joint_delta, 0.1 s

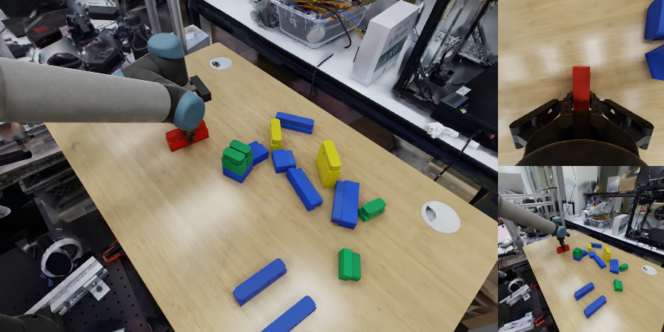R joints -162 -62 99 -127 -90 22, 543 320 36, 0 0 -100, -7 -100 0, 29. Camera 349 -300 671, 35 51 -79, 82 -57 0

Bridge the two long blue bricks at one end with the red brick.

R500498499503500500471
